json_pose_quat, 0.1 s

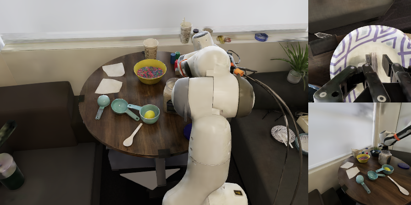R 596 -210 28, -10 -37 -92, -97 22 2, 26. Camera -306 171 897, 70 -4 -71, -6 -100 0
{"arm": {"position": [0.596, -0.210, 0.028], "rotation": [0.158, 0.612, -0.766, 0.115], "gripper": 0.026}}

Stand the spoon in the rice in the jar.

{"arm": {"position": [0.597, -0.210, 0.036]}}
